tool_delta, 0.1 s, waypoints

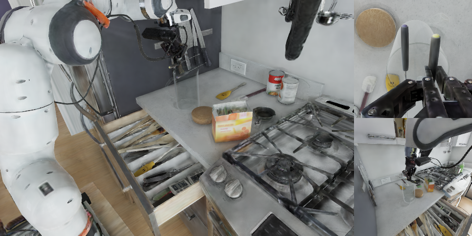R -33 341 938, 12 98 14, -77 0 63, 11. Camera 591, -5 56 83, 100 10 0

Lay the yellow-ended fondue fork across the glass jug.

R502498520500500500490
